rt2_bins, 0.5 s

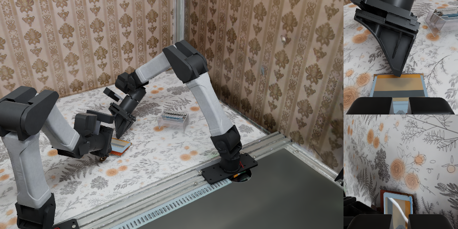R 318 -31 30, -15 74 -66, 44 -55 -71, 0. L 268 26 15, 55 -67 -50, -78 -63 -2, 0. Camera -630 252 762, 74 -39 -55, -47 -88 0

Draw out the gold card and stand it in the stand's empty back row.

0 128 128 128 128 128 128 255 128 127 122 128 128 128 255
